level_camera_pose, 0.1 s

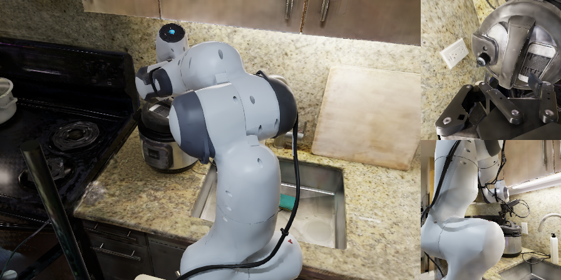R -137 626 1066, -10 82 56, -49 45 -75, 66. Camera 1098, 0 62 78, 100 0 0
R466657517490582556451545425066

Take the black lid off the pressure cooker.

R465662520492583555449543426054
